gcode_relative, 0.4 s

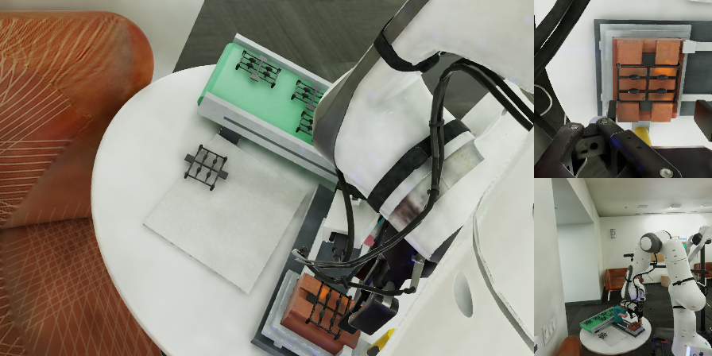R 284 -301 91, 1 -2 -100, 78 -62 3, 72. Camera 0 197 702, 52 -50 -69, -30 -86 40

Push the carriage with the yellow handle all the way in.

G91 G1 X-52.9 Y-18.8 Z1.6 A3.2 B-6.5 C0.0 S12.8
